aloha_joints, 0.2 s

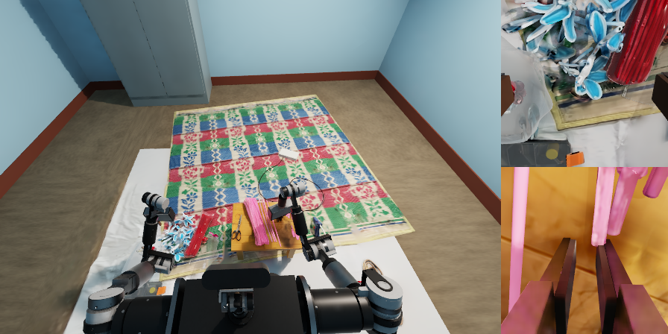R joints 145 -101 -100 -76 3 132 -5, 492 -202 269, 0 0 -100, 37 -93 0, 11. L joints -121 -87 104 -110 -14 139 -20, 489 468 281, 1 0 -100, -4 -100 0, 74. Camera -81 -42 1432, 65 0 -76, -3 -100 -3
[-2.111, -1.525, 1.822, -1.923, -0.242, 2.418, -0.340, 1.00, 2.523, -1.759, -1.749, -1.335, 0.053, 2.301, -0.085, 0.15]

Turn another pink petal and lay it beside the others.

[-2.111, -1.525, 1.822, -1.923, -0.242, 2.418, -0.340, 1.00, 2.522, -1.767, -1.754, -1.335, 0.053, 2.300, -0.076, 0.15]
